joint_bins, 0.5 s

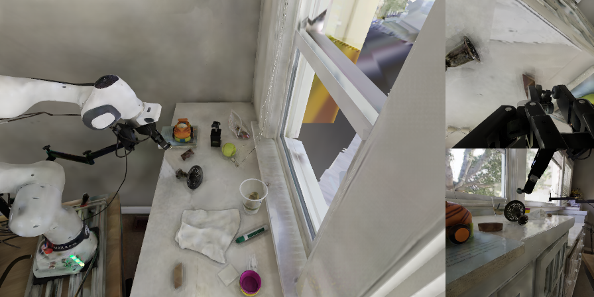R joints -2 -43 28 -158 26 141 -13, 391 171 115, 37 11 -92, -33 94 -2, 25. Camera 375 -617 753, 24 71 -66, 95 -32 0

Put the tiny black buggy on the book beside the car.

130 143 154 137 131 139 148 1
